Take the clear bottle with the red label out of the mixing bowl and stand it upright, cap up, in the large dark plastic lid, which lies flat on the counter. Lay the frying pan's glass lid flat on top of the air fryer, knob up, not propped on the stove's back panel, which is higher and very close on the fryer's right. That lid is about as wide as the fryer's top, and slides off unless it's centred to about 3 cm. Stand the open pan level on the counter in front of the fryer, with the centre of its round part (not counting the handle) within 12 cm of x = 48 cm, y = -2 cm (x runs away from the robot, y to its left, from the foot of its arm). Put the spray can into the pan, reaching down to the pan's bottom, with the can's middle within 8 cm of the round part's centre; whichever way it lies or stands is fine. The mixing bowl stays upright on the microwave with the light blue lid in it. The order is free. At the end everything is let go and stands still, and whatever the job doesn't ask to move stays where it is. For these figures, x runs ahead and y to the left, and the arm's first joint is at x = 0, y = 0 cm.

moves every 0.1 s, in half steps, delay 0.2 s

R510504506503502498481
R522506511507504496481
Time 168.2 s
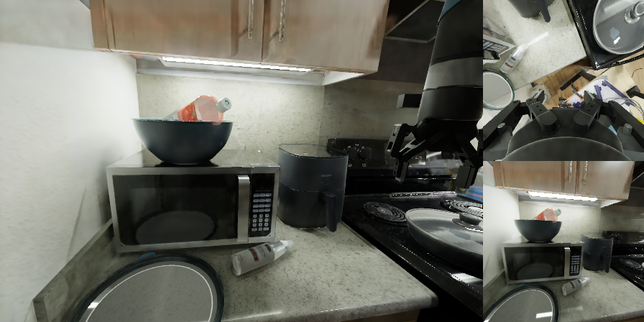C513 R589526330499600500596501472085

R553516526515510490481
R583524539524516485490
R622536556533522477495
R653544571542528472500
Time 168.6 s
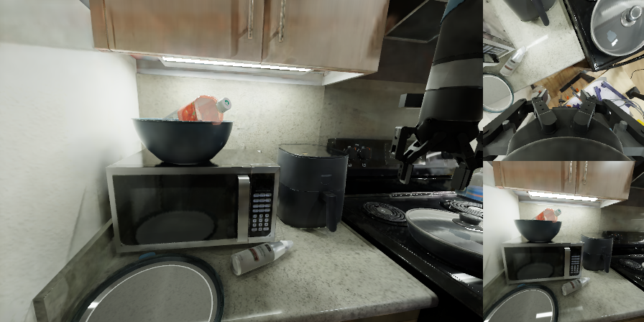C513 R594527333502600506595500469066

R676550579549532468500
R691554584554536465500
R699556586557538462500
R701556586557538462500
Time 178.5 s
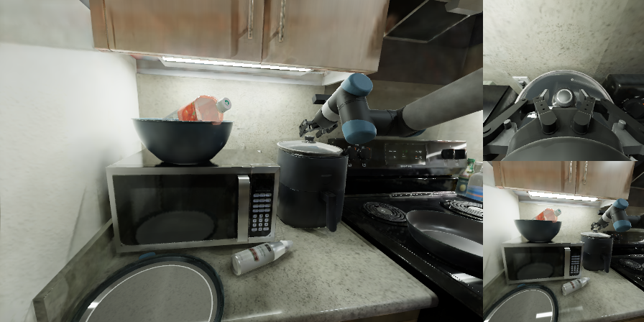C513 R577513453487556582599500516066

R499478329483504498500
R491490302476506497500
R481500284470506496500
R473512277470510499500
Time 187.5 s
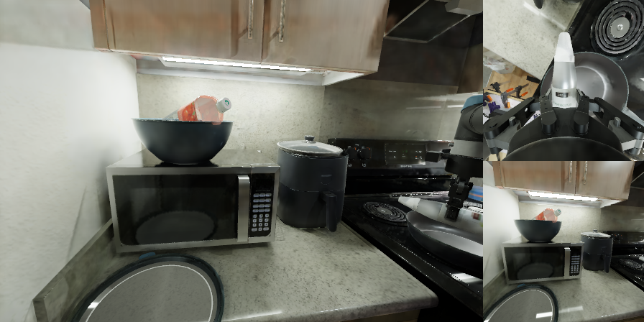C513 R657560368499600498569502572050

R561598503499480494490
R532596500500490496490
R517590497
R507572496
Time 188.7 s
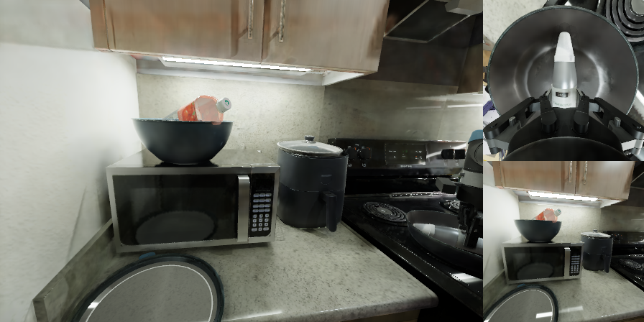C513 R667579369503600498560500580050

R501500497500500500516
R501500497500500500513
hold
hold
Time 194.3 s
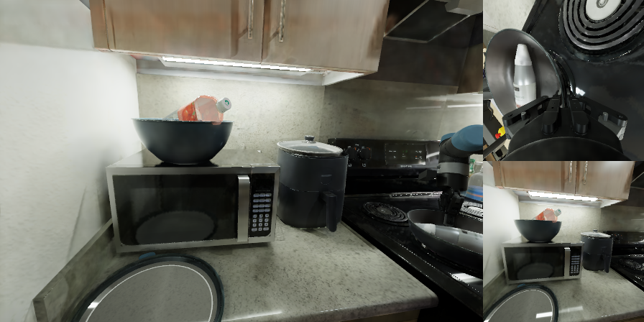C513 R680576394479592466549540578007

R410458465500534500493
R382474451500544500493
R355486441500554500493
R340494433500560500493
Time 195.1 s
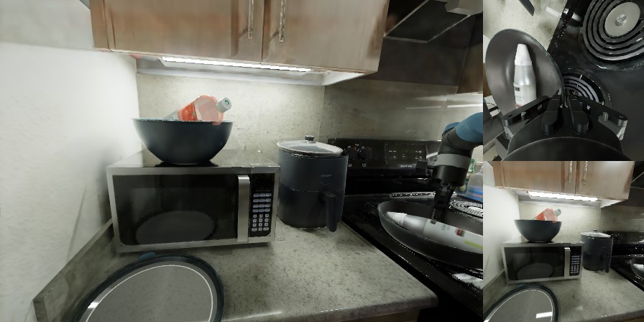C513 R654570383469592476573540556007

R316508428500562500493
R317510430500562500493
R316512433499558503493
R317512434499556503493
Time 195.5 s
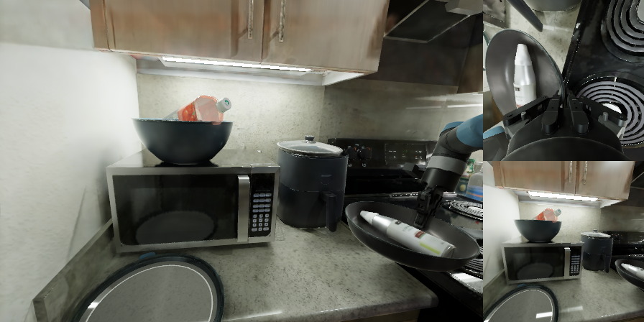C513 R630571373463592486586539532007

R330518441499552503493
R343524448501548502493
R372542459500538500493
R395558471500530500493
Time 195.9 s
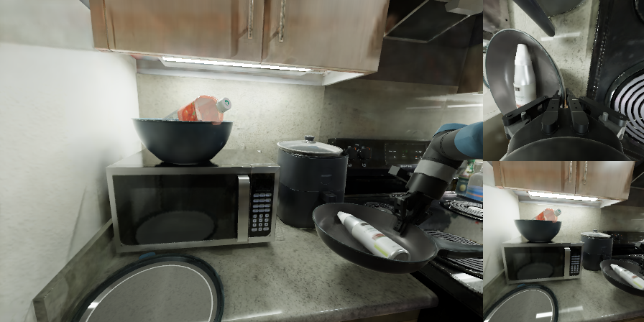C513 R612572367461592494591539514007

R428576485500520500493
R452592497501512502493
R471590502501508502493
R482586505
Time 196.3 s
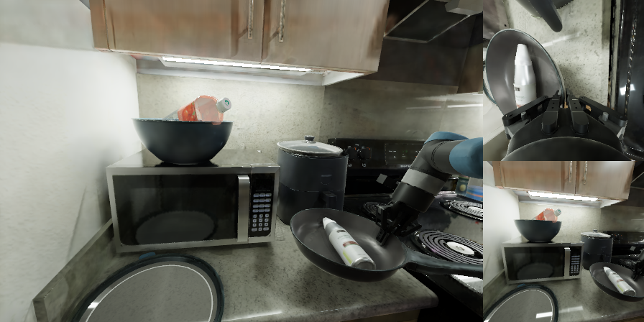C513 R600581364461592499592539503007

R489576504
R492568502
R494554501
R494544501
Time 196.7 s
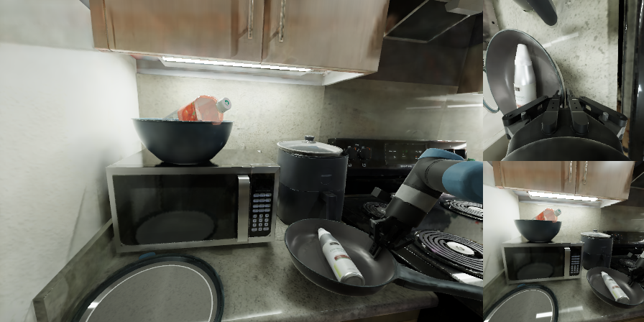C513 R599590364461592500592539502007

R494530501
R494520501
R494514501
R496510500
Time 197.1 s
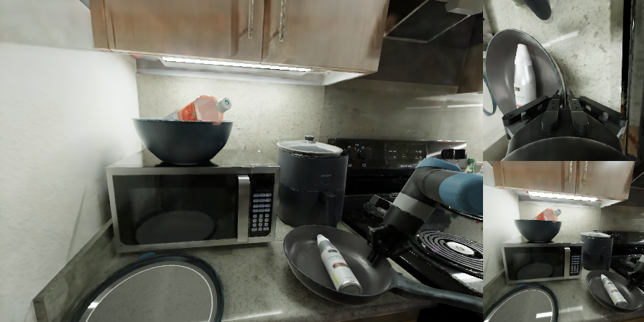C513 R599594364461592500592539502007

R496506500498498501531
R497502499498498501531
R497500499498500501531
R498498501500500500531
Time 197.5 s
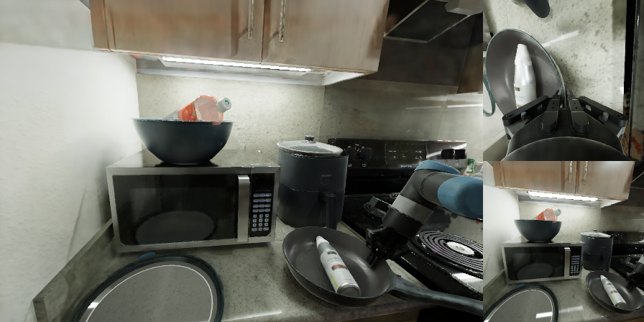C513 R598595364460592499592540502007

R501496502500500500519
R503496501
R503498501
hold
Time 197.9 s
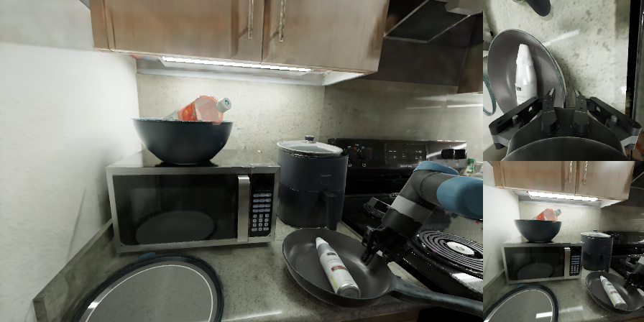C513 R598595364460592499592540502038

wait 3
R507488501
R512476500
R523440501
R535408501502500499500
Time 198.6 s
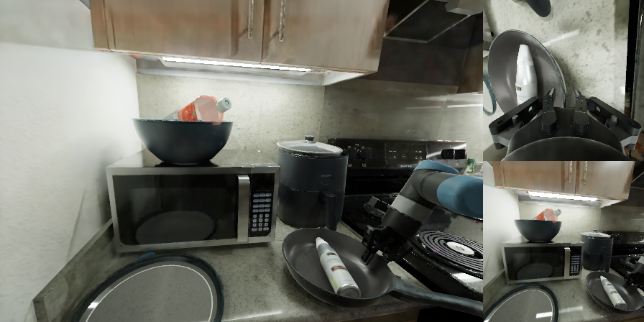C513 R598594364460592499592540502038

R520370498510496501521
R503344496515494503521
R454332491528490505521
R411330488538486506521
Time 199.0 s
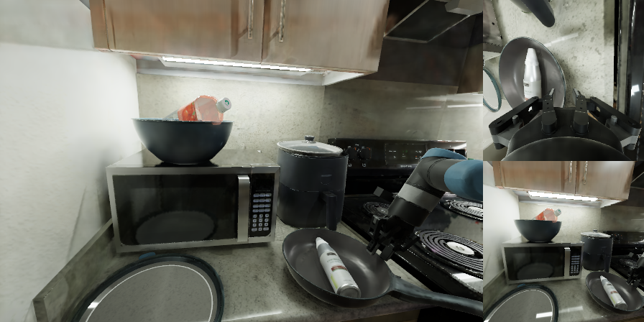C513 R601582364460592501592540504039

R375334485548484508507
R349340483553482509500
R335344479557480512500
R327346477559478511500
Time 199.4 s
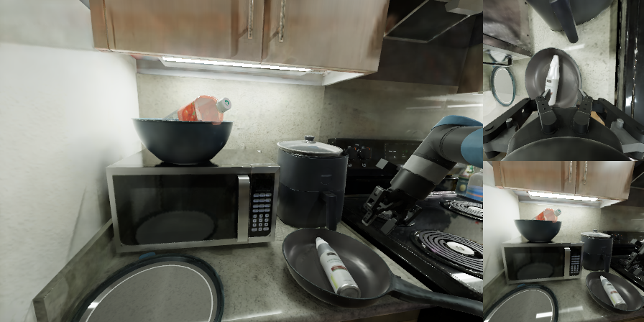C513 R591562364458590514590540515060

R322348475560478513500
R321348474560478513500
R321350474560478513500
R321348474560478513500
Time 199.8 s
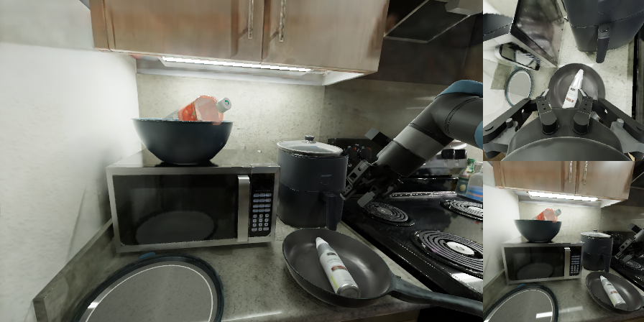C513 R571543362452582532586538533060

R321348474561478512500
R321348474561476512500
R320346476561478512500
R320346476559478511500
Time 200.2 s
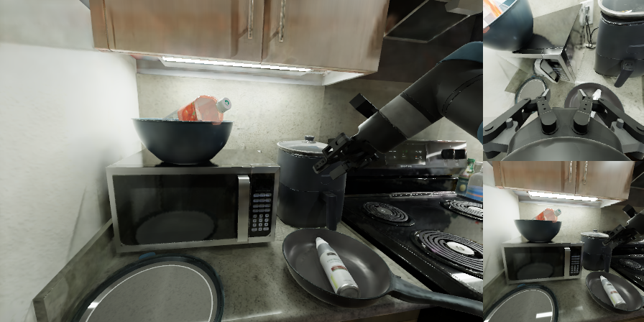C513 R547522359444568548580529552060

R319346479559478511500
R318348484559478511500
R320362506559478511500
R324378524557478512500
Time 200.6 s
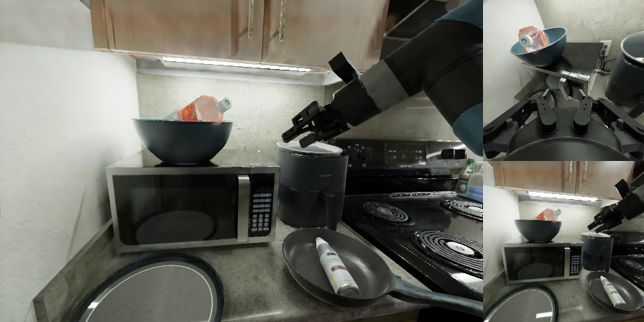C513 R525503357437552558574517565060

R342406542550482511500
R363430553544484510500
R395456549533488507500
R421474544525490504500
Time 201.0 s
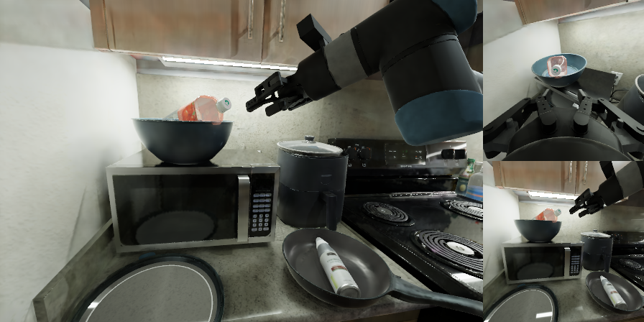C513 R508491361431537562568507573060

R450488530515494503500
R469496519507496501500
R483500510
R489502504
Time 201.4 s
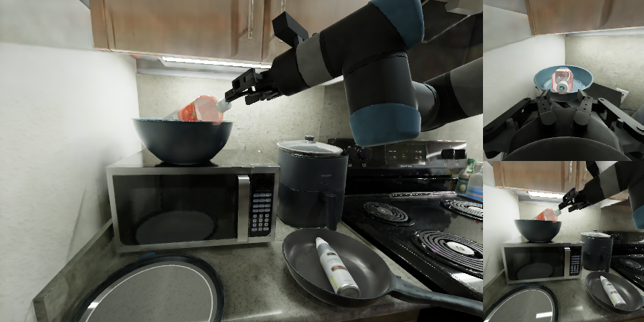C513 R500487366428529563566500575060

R492504502
R494506501
R496506500
R497504499
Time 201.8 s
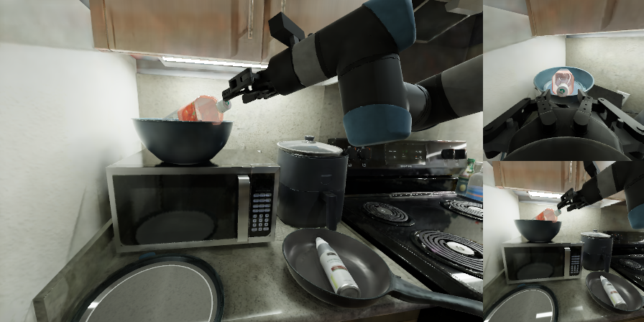C513 R499487366428529563565500576060

hold
hold
hold
hold
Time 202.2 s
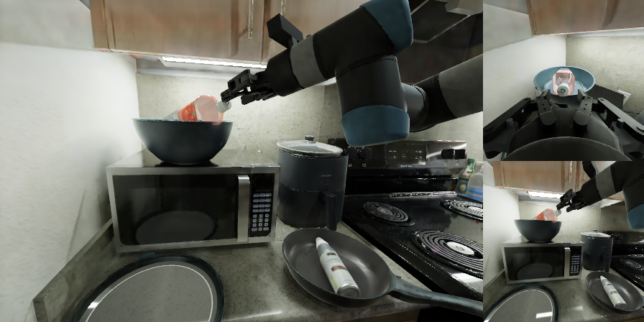C513 R498487366428530562565500576060

R492504507501502502490
R484508513501502502490
R471514525501504502490
R458518535
R457518533501506502500
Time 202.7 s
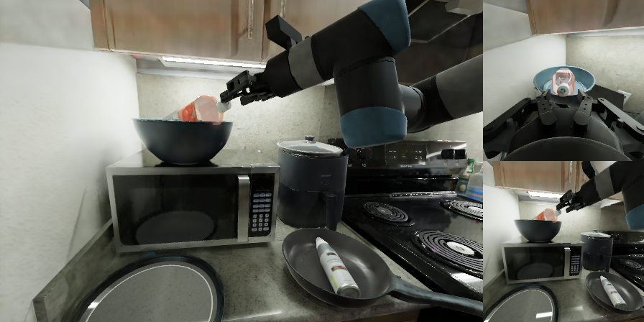C513 R497489368428529563566500575050

R462516530
R472512520
R483506514
R490504508
